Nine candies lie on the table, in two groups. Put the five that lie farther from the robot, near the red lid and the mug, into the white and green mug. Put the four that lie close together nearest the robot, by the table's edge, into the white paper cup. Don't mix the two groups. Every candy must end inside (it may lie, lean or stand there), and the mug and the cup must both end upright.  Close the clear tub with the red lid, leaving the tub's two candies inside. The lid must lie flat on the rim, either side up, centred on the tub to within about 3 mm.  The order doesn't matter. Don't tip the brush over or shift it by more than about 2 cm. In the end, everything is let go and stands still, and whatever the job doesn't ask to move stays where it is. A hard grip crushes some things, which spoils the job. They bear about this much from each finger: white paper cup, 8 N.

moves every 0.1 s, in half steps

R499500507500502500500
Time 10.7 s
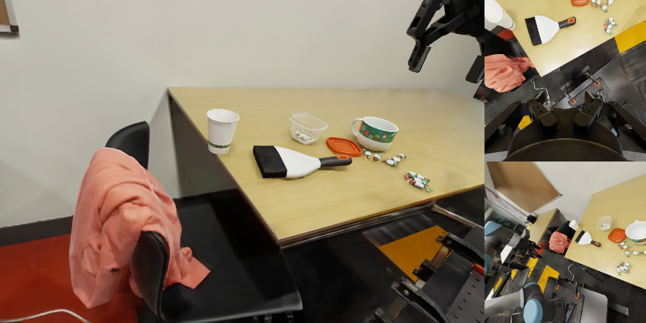C531 R581518361500600499600500496085

R497498532500510500500
R493496568500522500500
R491498606500534500500
R492506640500544500500
R495518669499552498500
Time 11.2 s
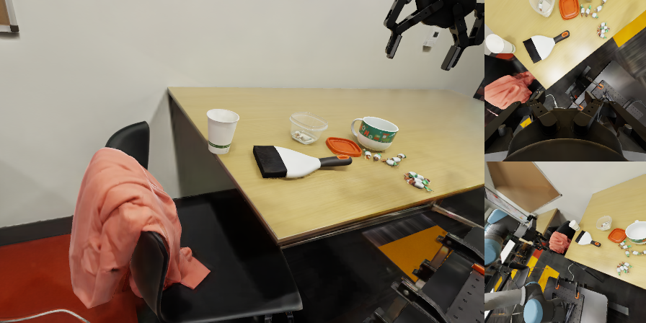C531 R579518382499600499596500474085

R500532693499560498500
R506550713499566498500
R517572723500570500500
R526596727500570500500
R537618723500570500500
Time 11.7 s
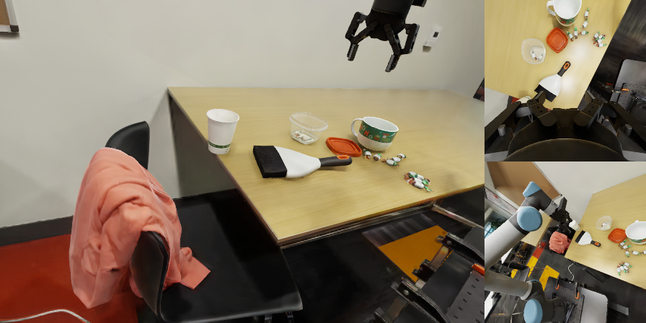C531 R582532431500600500570500429085

R548636714499570498500
R555648697499568498500
R561656675499564498500
R559656648498558501500
R558646621498552501500
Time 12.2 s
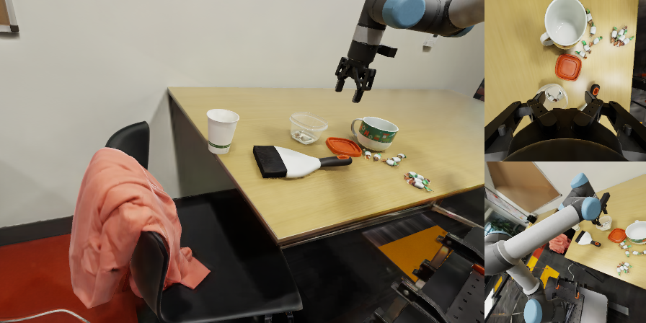C531 R593562470500600500530500405085

R550626591498542501500
R539600565500532500500
R526564538500520500500
R513532515500510500500
R505512501
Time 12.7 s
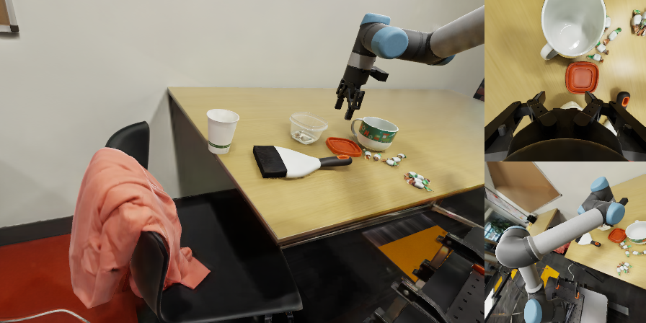C531 R600581484500600501508501400085

R501506497
R501506497
R501506497
R501506497
R501504497
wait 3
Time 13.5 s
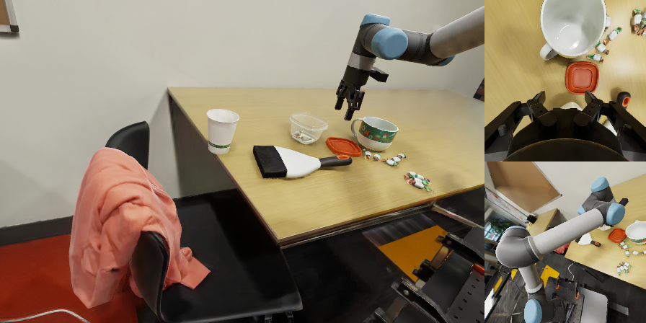C531 R600582484500600500507500400085

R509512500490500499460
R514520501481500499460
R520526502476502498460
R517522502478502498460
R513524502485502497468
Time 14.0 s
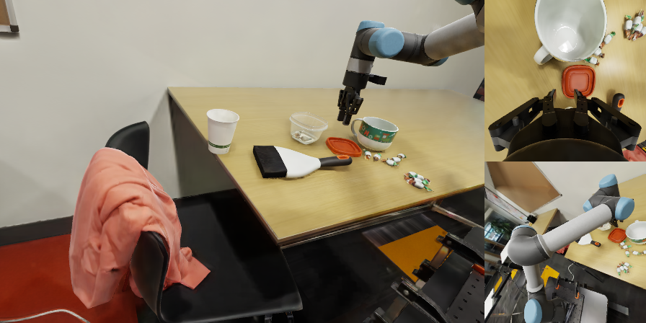C531 R604586484501599486506486401032

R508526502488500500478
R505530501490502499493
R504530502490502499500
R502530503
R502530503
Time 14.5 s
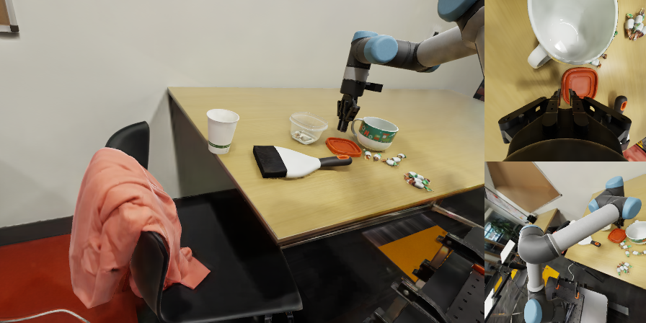C531 R605593484501598479505479402018

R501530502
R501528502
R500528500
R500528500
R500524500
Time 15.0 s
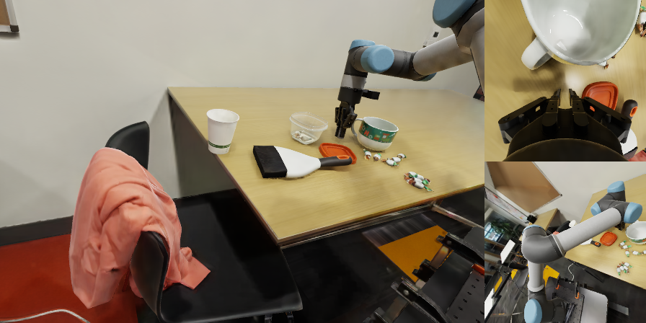C531 R605600484501598479505479402018

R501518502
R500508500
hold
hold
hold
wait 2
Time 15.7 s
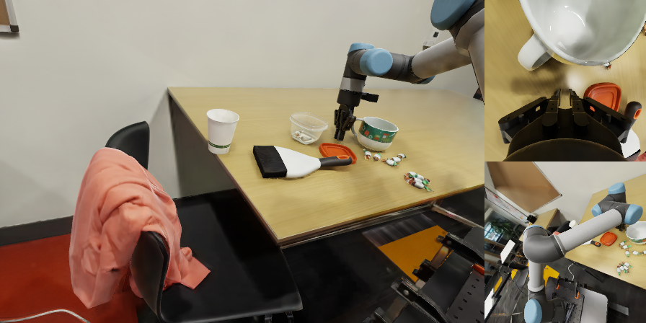C531 R605602484501598479505479402018

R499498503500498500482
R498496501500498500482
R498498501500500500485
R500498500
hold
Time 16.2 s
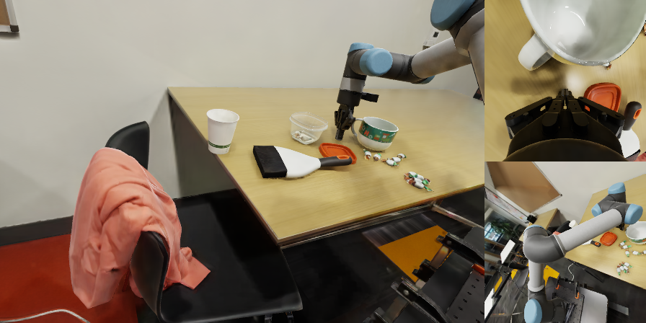C531 R605602484501598479505479402001

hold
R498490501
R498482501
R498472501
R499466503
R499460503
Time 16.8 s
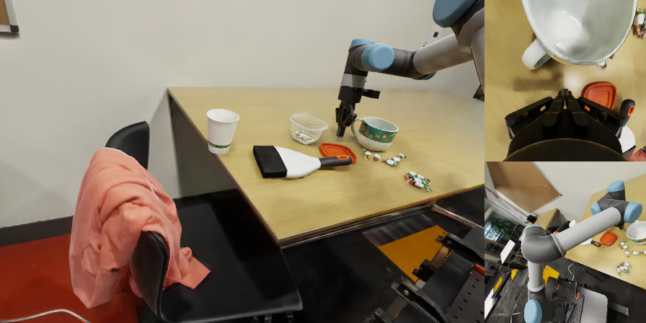C531 R605598484501598478505478403001

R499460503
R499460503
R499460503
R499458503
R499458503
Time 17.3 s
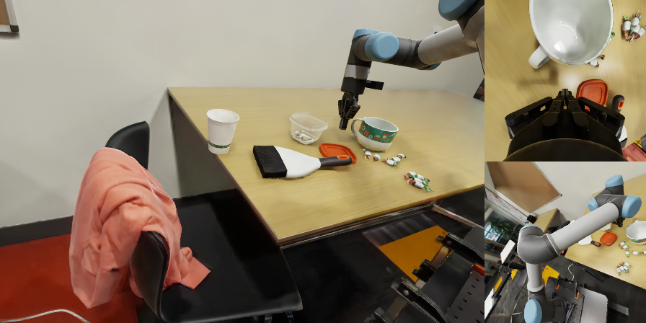C531 R605590484501598478505478403001

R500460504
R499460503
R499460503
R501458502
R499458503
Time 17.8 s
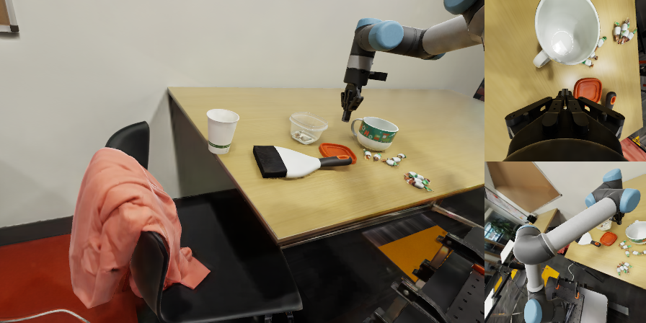C531 R605583484501598478505478403001

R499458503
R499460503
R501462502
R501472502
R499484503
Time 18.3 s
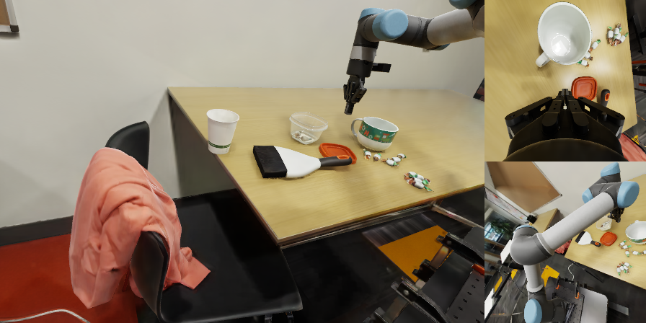C531 R605577484501598478505478403001

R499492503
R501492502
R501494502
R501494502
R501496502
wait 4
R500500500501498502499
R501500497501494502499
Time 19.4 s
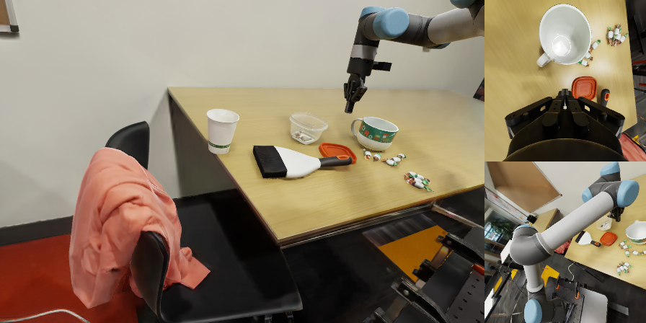C531 R605576484501598479505479402001

R503504494502486503499
R503506489502478503499
R505510485503470505499
R506512483504466507499
R508514477505460509499
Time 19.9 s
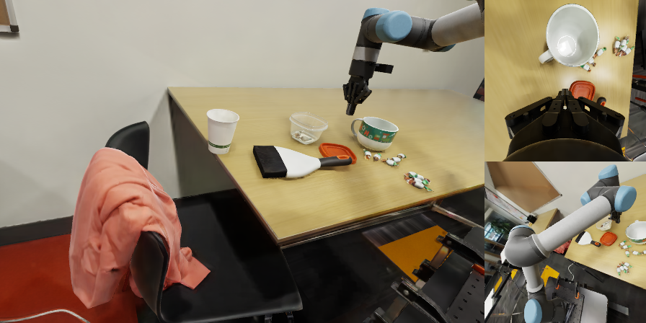C531 R606577482501598482526482405001

R507514475505456509499
R508516470505450509499
R507518468507448508499
R510518465507444508499
R509516463507444508499
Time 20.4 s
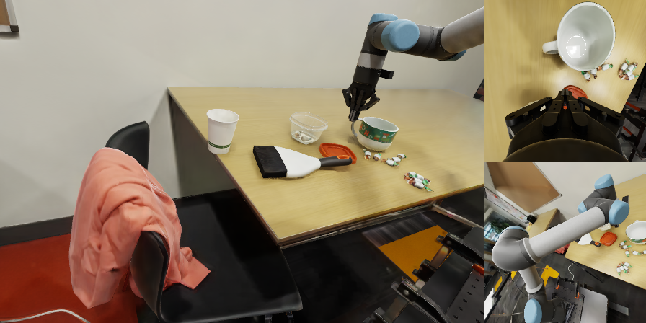C531 R608580475501599488563490423001

R509516460507442508499
R508518458506442506499
R507518457507442505499
R506516455507442505499
R508514454507444505499
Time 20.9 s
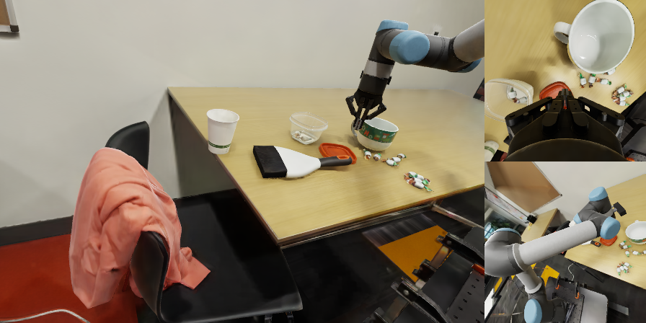C531 R609583466500600494591497459001

R506514455506448503499
R506514458505452501499
R505512460505456501499
R504512463504460500499
R504512466503466501499
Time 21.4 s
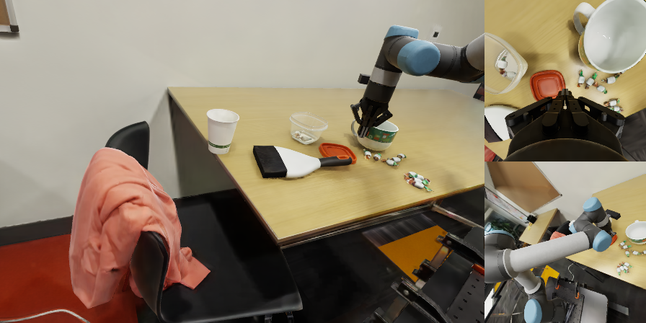C531 R610585458500600498600500491001

R503510473502472499499
R502508478503480501499
R501506486502488499499
R500504491
R500504496
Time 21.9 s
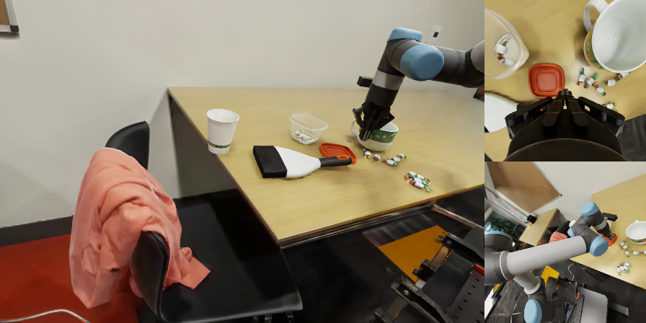C531 R611586455500600500600500505001

R500504496
R498504497
R498504497
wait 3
R499512505498500513517
R497522511498500524517
R498532513497500527515
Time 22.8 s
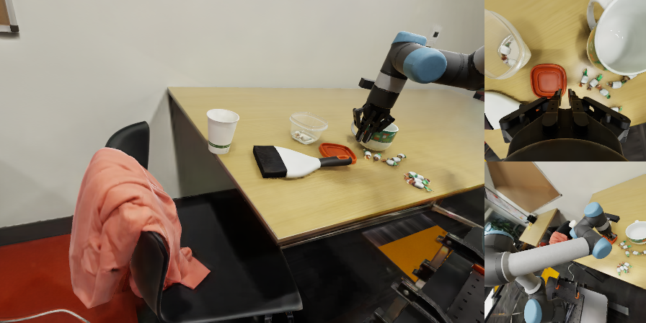C531 R610588455491600499599509506017

R499534510498500522500
R500534509498500517500
R500532512500500516500
R499534507499500510500
R501536506
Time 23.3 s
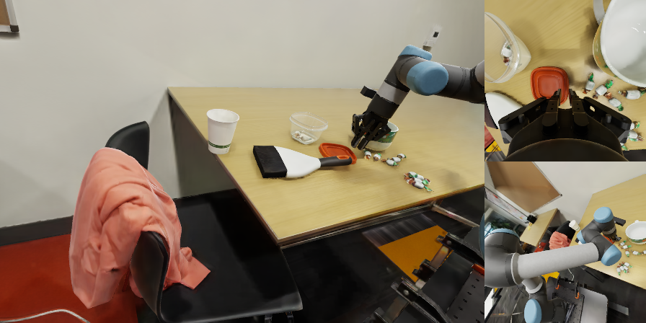C531 R610594457480598499598520506018

R502526503
R502526503
R503526501
R503528501
R502520499
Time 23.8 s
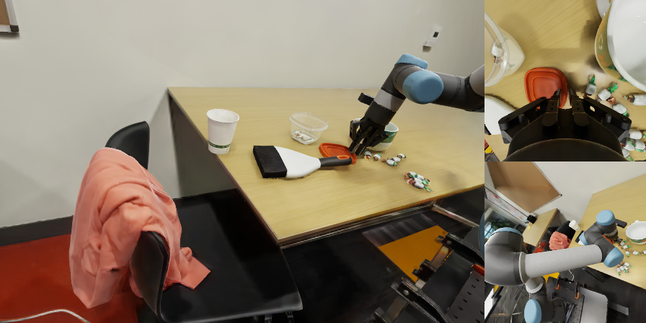C531 R610600457480598499598520506018

R502512499
R502506499
R502506499
R502506499
R500504500
hold
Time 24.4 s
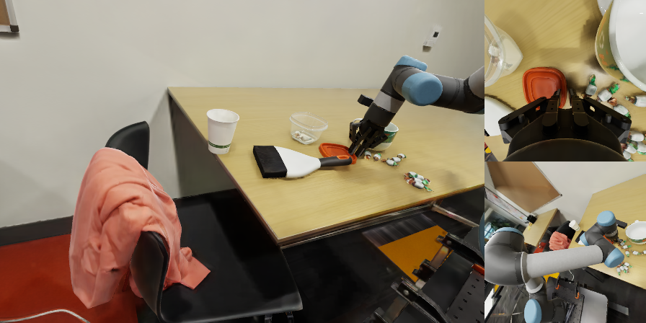C531 R610601457480598498598520506018

R500500500500500500482
R500500500500500500482
R500500500500500500484
R500500500500500500491
R500498500500500500491
R500498500500500500491
R500492500
R500484500
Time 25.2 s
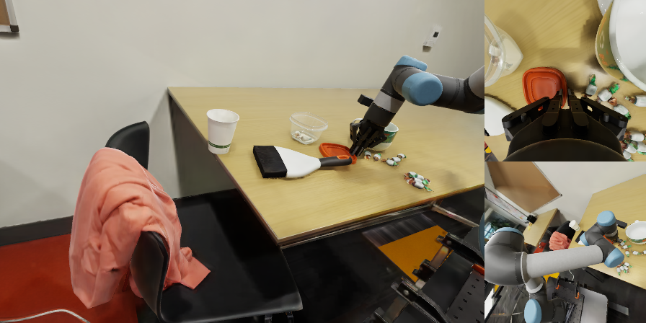C531 R610601457479598498598521506009

R501474502
R501464502
R500460504
R500458504
R500458504
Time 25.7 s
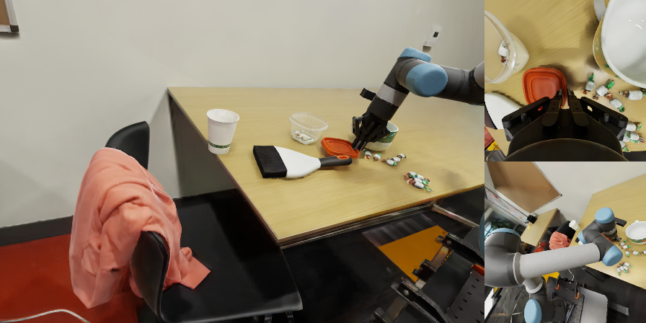C531 R610595457479598498598521506009

R500458504
R500458504
R501458506
R500456504
R501456506
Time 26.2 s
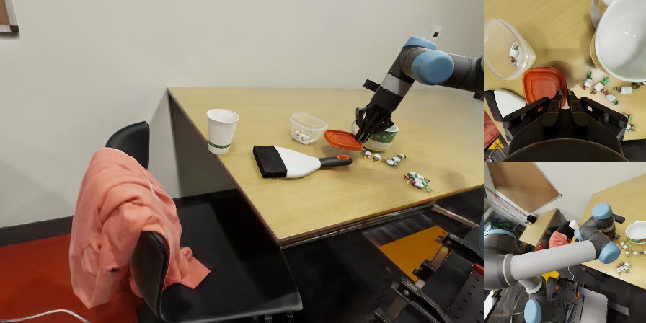C531 R610588457479598497598521505009

R500456504
R500456504
R500456504
R500456504
R500458504
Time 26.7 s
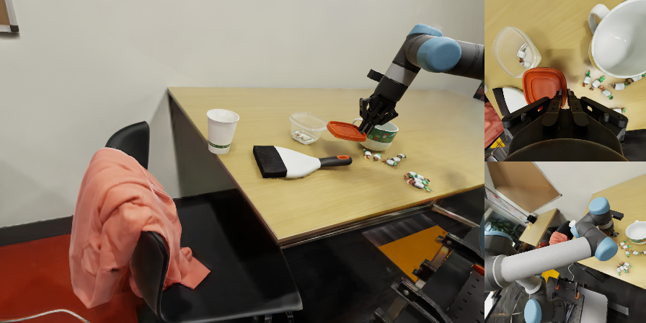C531 R610580457479598497598521505009

R500470504
R500482504
R500490504
R500490504
R499492503
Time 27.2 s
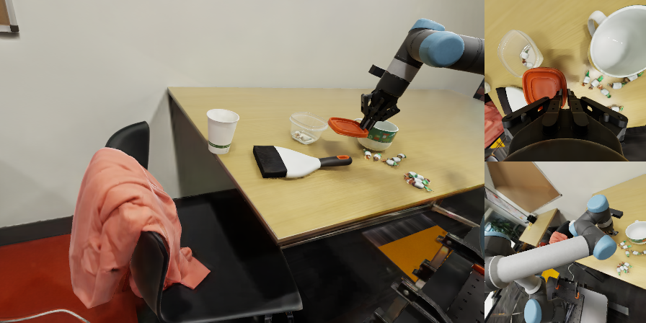C531 R610578457479598498598521506009

R499496503
R500498500
hold
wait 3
R495500507500496500491
R481500531500484500491
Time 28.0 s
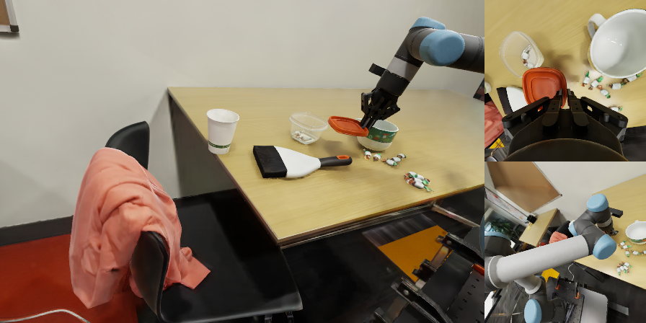C531 R610577458480598498598521507009

R461500561500468500491
R440502585500452500491
R423506595499442498491
R411508594499438498491
R404512582499438498491
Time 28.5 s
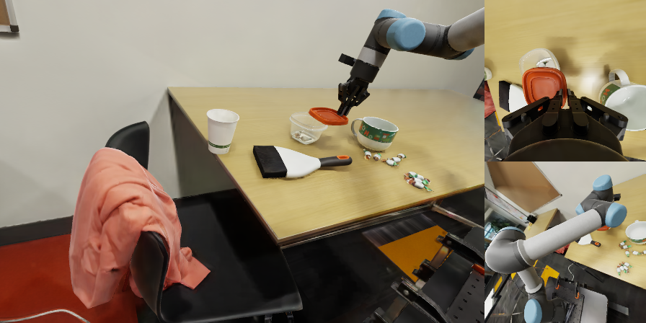C531 R597576476482598492589520540009

R409514566498444501491
R424516548498454501491
R450514529498472501491
R476512511498488501491
R494510501
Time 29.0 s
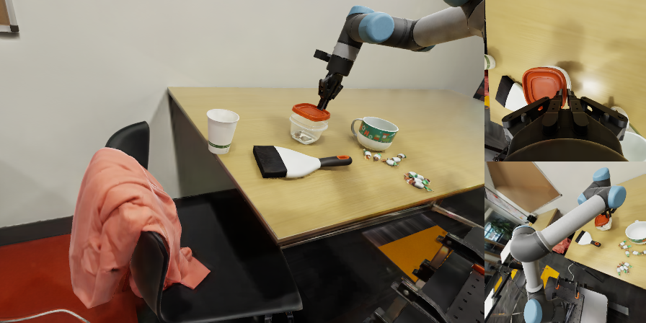C531 R582577486485598487573521566009

R499508498
R499508498
R499508498
R499508498
R499506498
hold
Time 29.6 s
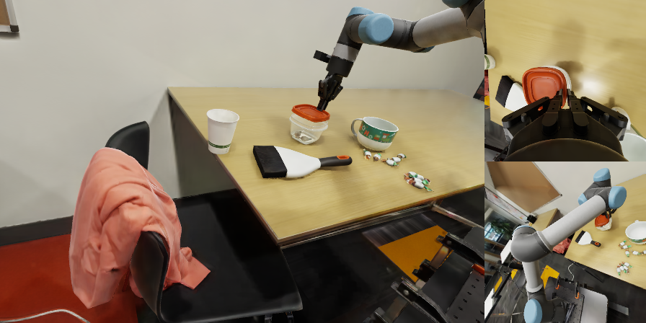C531 R582578486484598486573521565009

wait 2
R500506500
R503512501
R503518501
R502520499
R502516499
R502512499
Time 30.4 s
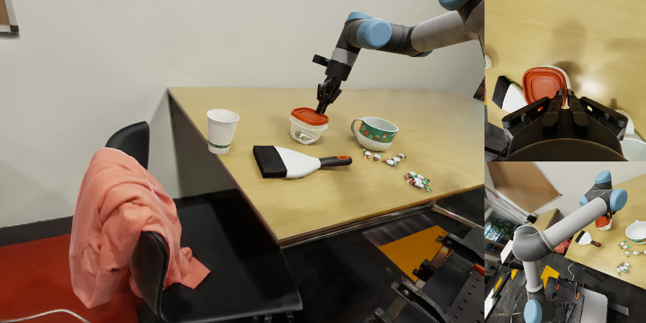C531 R582581486484598486573521566009

R502508499
R502506499
R502504499
hold
R502502499500500500514
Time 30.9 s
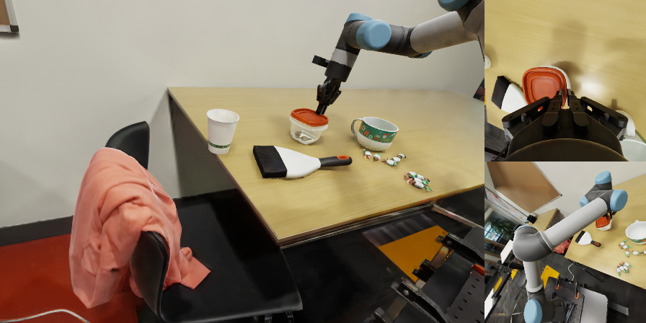C531 R582582486484598486573521566009

R502502499500500500506
R502500499500500500506
R500498500500500500495
hold
hold
